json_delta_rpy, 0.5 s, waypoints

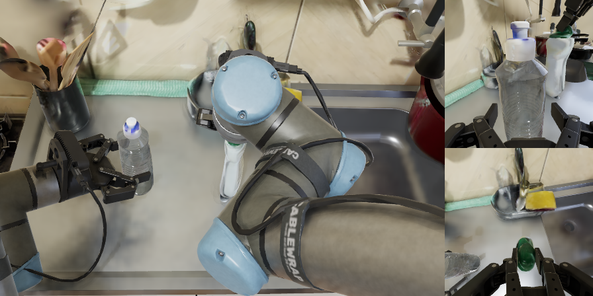R 463 -104 222, 51 -9 -86, -18 -98 0, 32. L 478 84 102, 51 -81 -30, -85 -53 -2, 87. Camera -10 -26 830, 58 -7 -81, -3 -100 6

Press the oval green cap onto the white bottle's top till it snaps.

{"right": {"position": {"x": -0.9, "y": -0.1, "z": -1.0}, "grip": 0.95}, "left": {"position": {"x": 0.1, "y": 0.0, "z": 0.2}}}
